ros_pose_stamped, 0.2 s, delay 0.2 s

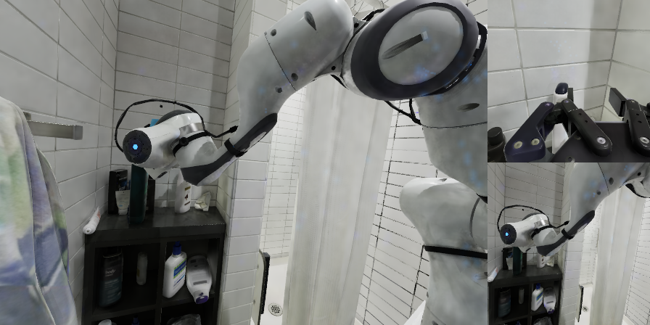R 682 313 534, 82 -57 -8, -57 -82 1, 55. Camera -23 520 583, 84 -54 -7, -53 -84 10
pose: {position: {x: 0.6820, y: 0.3134, z: 0.5336}, orientation: {x: 0.703, y: -0.216, z: 0.645, w: 0.206}}
gripper: {position: 0.0549}

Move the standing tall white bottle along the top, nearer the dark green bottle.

pose: {position: {x: 0.6831, y: 0.3137, z: 0.5323}, orientation: {x: 0.704, y: -0.216, z: 0.644, w: 0.208}}
